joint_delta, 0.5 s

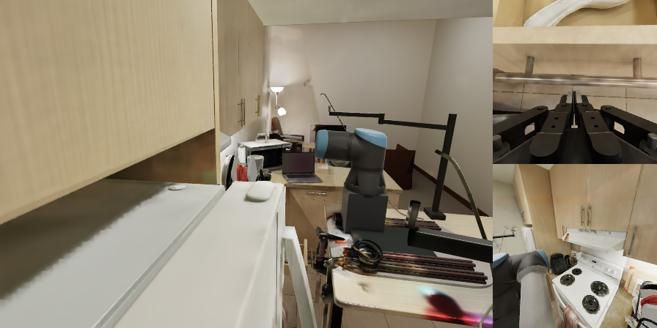R joints -284 19 77 -170 -67 -109, 129 -445 -111, 44 14 -89, 7 -99 -12, 1. Camera 254 1135 883, 19 -95 -26, -98 -19 0

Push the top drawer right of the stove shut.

R496527463533506487499
